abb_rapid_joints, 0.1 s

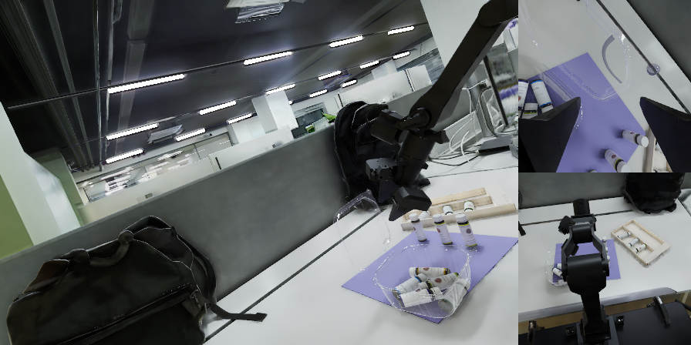R joints -3 95 56 -13 -14 -50, 421 16 163, 62 20 -75, 66 -66 36, 72. Camera -24 583 398, 86 -51 -6, -49 -78 -38
MoveAbsJ [-3.3,94.8,56.5,-12.6,-13.8,-50.3], vmax, fine, tool0;
g_MoveTo 72.0;

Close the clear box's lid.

MoveAbsJ [-2.7,94.3,61.1,-19.6,-10.2,-58.3], vmax, fine, tool0;
